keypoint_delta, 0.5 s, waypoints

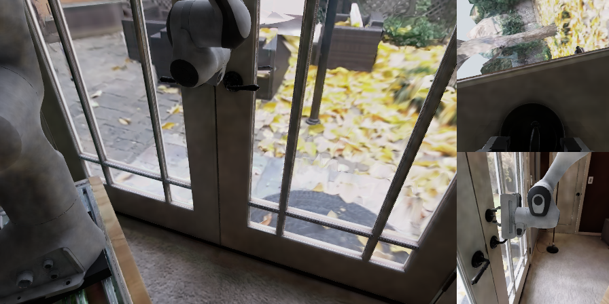R 3 253 904, 36 0 93, -22 97 8, 40. Camera 560, 0 59 81, 100 1 0

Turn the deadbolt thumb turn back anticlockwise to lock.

R481499452510464496489537504
